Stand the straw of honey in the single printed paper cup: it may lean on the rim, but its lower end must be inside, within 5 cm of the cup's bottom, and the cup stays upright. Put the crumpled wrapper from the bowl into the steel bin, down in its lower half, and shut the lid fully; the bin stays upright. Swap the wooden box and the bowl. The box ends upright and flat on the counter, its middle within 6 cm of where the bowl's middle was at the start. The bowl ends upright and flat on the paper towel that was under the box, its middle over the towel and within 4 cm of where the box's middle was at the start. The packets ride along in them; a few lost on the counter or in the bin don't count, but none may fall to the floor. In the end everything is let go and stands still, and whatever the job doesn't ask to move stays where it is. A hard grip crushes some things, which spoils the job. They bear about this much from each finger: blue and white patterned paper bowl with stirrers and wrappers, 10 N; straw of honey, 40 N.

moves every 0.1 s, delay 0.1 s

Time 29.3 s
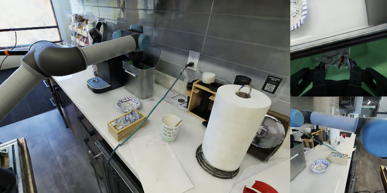C532 R489608490501600500455500589040

R501534498
R502521498
R502513498
R502509499
R502507499
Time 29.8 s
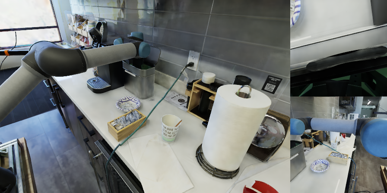C532 R489616490500600500455500589040

R501506499
R501504499
R501502499
hold
hold
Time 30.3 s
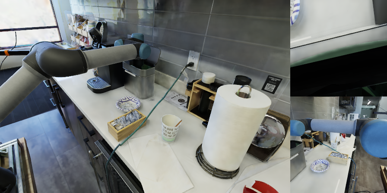C532 R489618489499600500455500589040

hold
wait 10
R500499501500500499532
R500498501500500499532
R500498501500500499532
R499497501500500500532
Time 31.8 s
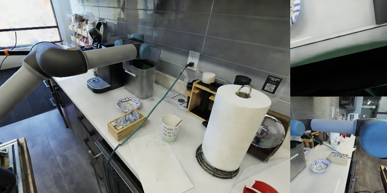C532 R489618489500600500455500589044

R499497500500500500525
R499497500500500500510
R500484500501500499500
R500472501502500497500
R501450501504499492500
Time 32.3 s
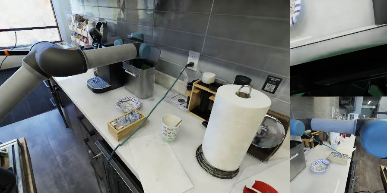C532 R489617489500600500455500589072

R501431501507498488500
R503415502512496479500
R504405503516493471500
R507401505520490465460
R509399508523487460460
